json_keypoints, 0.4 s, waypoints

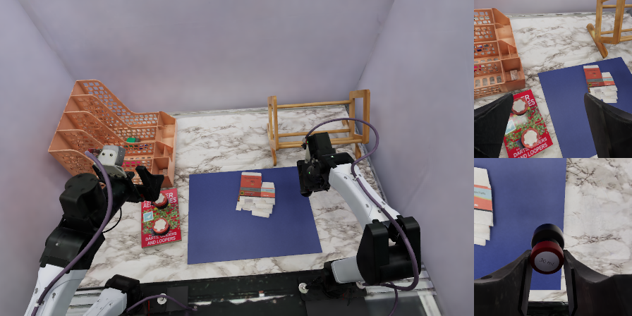R 291 -276 114, 39 2 -92, 3 -100 -1, 38. L 258 211 317, 90 -34 -27, -30 -93 20, 88. Camera -127 -18 934, 56 -2 -83, -7 -100 -2
{"right": {"points": [244.3, -278.4, 224.5, 290.0, -247.3, 114.2, 291.9, -305.0, 113.8]}, "left": {"points": [149.6, 252.1, 348.4, 241.8, 160.4, 327.4, 273.8, 261.6, 305.6]}}

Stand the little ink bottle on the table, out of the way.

{"right": {"points": [230.1, -358.0, 226.8, 282.8, -345.9, 117.4, 272.5, -389.0, 116.7]}, "left": {"points": [149.6, 252.1, 348.5, 241.8, 160.4, 327.6, 273.8, 261.6, 305.8]}}
